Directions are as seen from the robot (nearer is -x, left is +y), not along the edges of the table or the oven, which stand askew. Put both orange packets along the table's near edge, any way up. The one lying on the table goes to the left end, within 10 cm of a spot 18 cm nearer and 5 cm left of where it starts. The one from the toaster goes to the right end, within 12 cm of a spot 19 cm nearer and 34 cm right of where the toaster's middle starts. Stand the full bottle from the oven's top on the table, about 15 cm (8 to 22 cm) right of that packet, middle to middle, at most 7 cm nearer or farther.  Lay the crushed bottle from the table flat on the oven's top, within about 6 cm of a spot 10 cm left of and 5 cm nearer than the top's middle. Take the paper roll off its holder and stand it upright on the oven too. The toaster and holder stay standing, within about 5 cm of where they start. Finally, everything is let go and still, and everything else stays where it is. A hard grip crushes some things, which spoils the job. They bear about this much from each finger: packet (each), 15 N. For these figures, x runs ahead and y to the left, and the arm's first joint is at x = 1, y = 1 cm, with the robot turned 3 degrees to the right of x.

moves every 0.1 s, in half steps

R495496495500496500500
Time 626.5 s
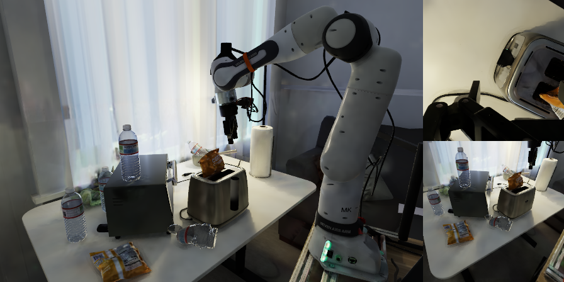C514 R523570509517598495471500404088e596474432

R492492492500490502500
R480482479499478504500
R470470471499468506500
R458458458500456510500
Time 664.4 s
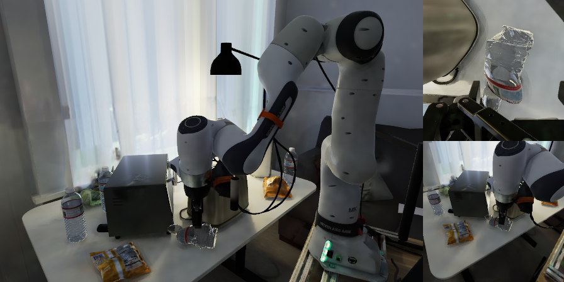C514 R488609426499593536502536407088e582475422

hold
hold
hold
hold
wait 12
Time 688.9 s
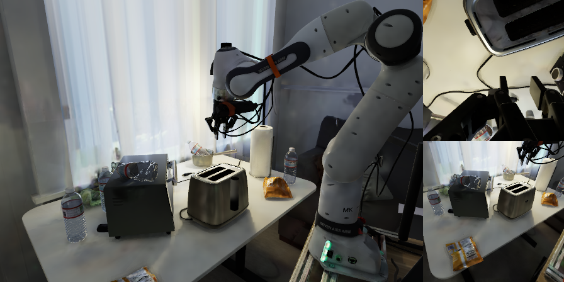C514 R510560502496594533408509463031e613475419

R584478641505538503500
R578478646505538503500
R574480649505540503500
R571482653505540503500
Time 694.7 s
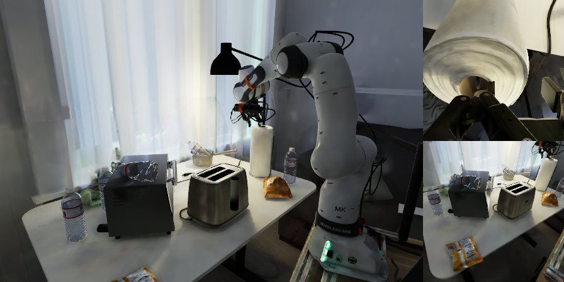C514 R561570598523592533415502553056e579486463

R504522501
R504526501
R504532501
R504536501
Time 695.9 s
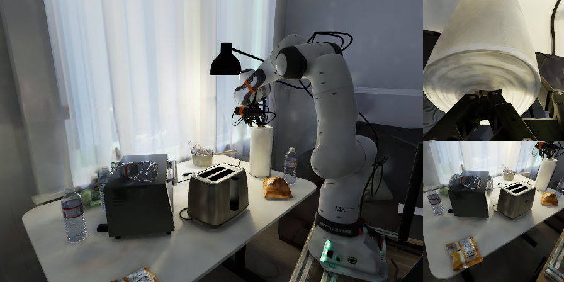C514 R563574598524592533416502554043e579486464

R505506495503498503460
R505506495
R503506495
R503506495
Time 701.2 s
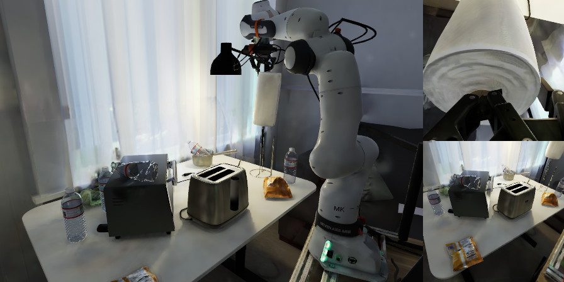C514 R568498592517591538414494551043e585483459

R449484479500484500490
R436494465500482500490
R428500453500480500490
R430502444500478500490
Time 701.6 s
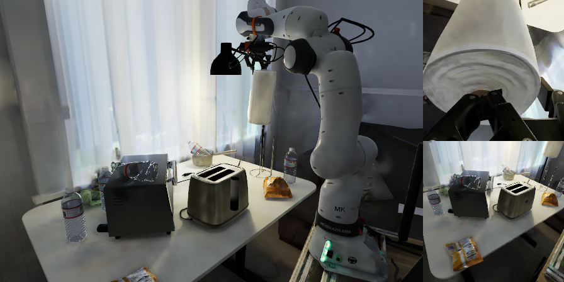C514 R559497589514591539410495544043e584482458

R431504434500476500490
R428506427500476500490
R420506419502476500490
R410508415502474500490
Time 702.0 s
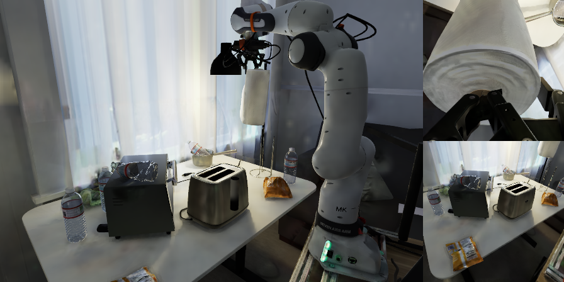C514 R548496579510591539406496534043e585479451

R405510411504474501490
R401512411503476503490
R401514409503478503490
R401514409503480503490
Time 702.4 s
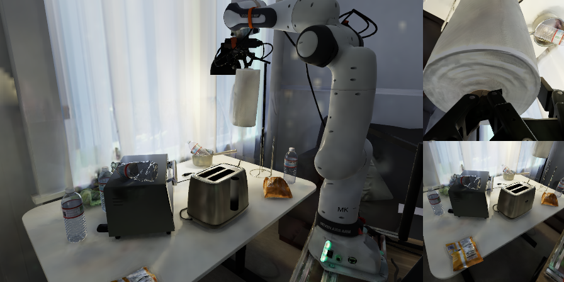C514 R533496566506591540402497520043e587477445

R401514411503480503490
R399514410503480503490
R398516414504482501490
R396520414504482501490
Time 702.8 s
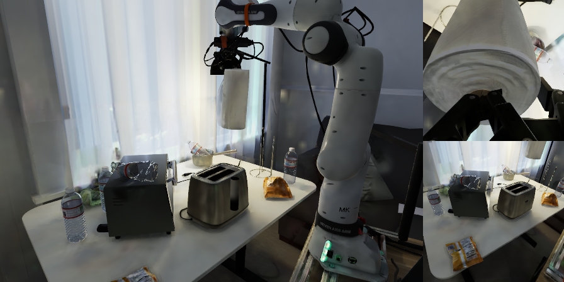C514 R517497553501592540400498509043e588476440

R391524417504482501490
R389526416503482503490
R387528418503482503490
R387530420503482503490
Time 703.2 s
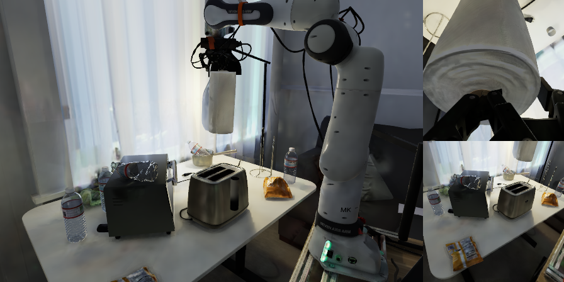C514 R500500540497592540400499497043e586476438

R384530421503482503490
R381530425503482503490
R379532426503482503490
R377532428504482501490
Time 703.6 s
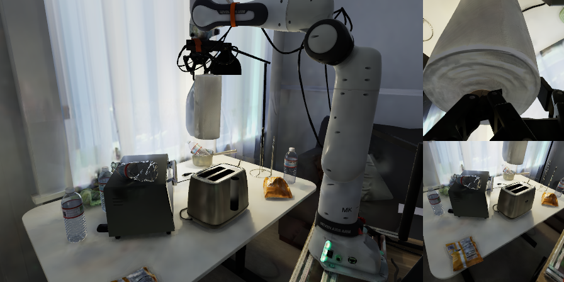C514 R483503527493592539401499485043e582476437

R374528429504482501490
R372524429503482503490
R368522430503484503490
R368520432503484503490
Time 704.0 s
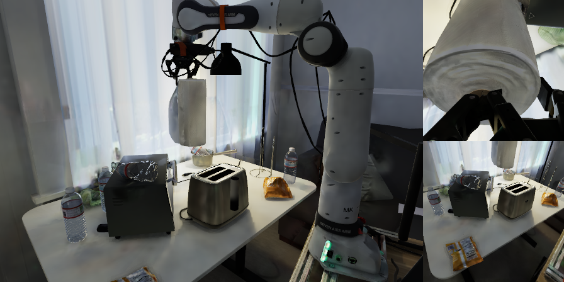C514 R466508515490592538403500474043e576478438

R366520431503484503490
R364520429503482503490
R364520429503482503490
R365520427503482503490
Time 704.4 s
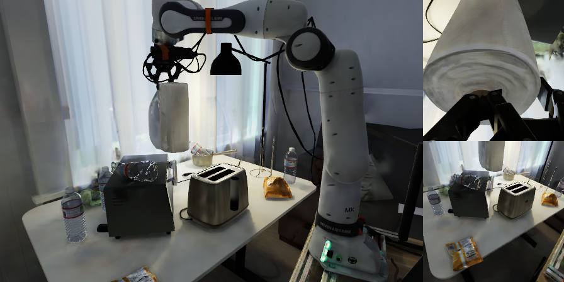C514 R448511503486592537407500463043e566482439

R372522431502484502490
R378524432502484502490
R401530447502488500490
R419536458502490500490
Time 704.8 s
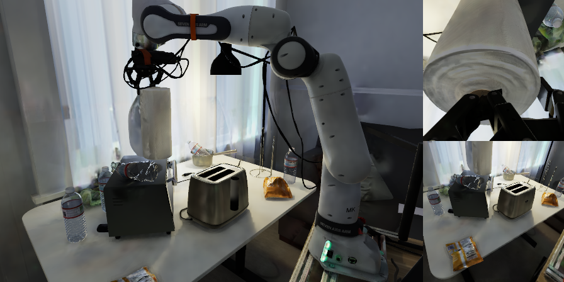C514 R432516493482592536411500455043e556487440

R446540474
R467542484
R479534493
R485528495
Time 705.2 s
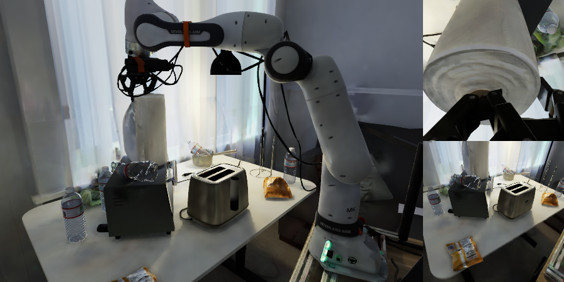C514 R428522492482592535412501453043e552490440

R489522494
R493518494
R495514495
R497510495
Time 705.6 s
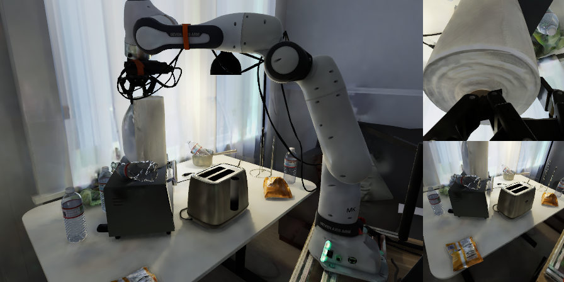C514 R427524492482592535412501452043e552490440

R497508495
R497508495
R497508495
R497508495
R499508494
R501508494
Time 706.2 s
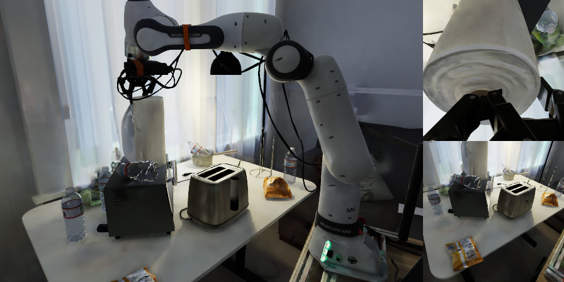C514 R427524491481591536412500453043e553489440

R501508494
R499508496
R498508498
R498508500
